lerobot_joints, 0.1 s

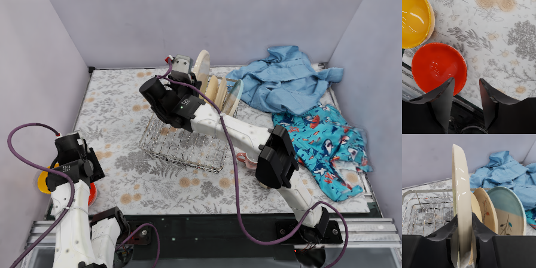R joints 58 130 125 -29 82 27, 416 48 271, 90 -42 -7, -41 -90 11, 13. L joints 21 45 38 -50 -12 -3, 158 402 115, 43 39 -82, 51 -85 -14, 36. Camera -128 22 849, 52 2 -86, 0 -100 -2
{"right_j1.pos": 58.1, "right_j2.pos": 130.3, "right_j3.pos": 125.4, "right_j4.pos": -29.0, "right_j5.pos": 81.8, "right_j6.pos": 27.4, "right_grip.pos": 14, "left_j1.pos": 20.6, "left_j2.pos": 44.6, "left_j3.pos": 37.9, "left_j4.pos": -50.5, "left_j5.pos": -11.9, "left_j6.pos": -3.2, "left_grip.pos": 40}

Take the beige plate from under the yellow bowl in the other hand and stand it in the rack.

{"right_j1.pos": 57.3, "right_j2.pos": 128.3, "right_j3.pos": 122.2, "right_j4.pos": -26.3, "right_j5.pos": 80.5, "right_j6.pos": 26.4, "right_grip.pos": 0, "left_j1.pos": 20.4, "left_j2.pos": 44.2, "left_j3.pos": 38.0, "left_j4.pos": -50.4, "left_j5.pos": -11.9, "left_j6.pos": -3.5, "left_grip.pos": 40}
